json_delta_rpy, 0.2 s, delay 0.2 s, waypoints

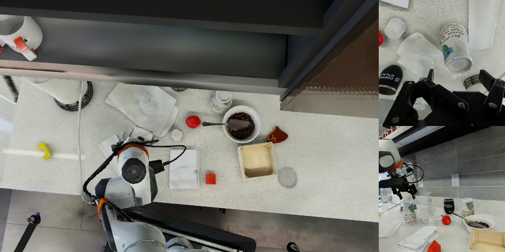R 380 278 168, 36 27 -89, -58 81 1, 88. Camera 232 20 1462, 19 5 -98, 27 -96 0

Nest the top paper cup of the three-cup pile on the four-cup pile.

{"arm": {"position": {"x": -0.2, "y": 13.1, "z": -3.9}, "rotation": {"roll": 1.0, "pitch": -1.8, "yaw": 1.4}}}
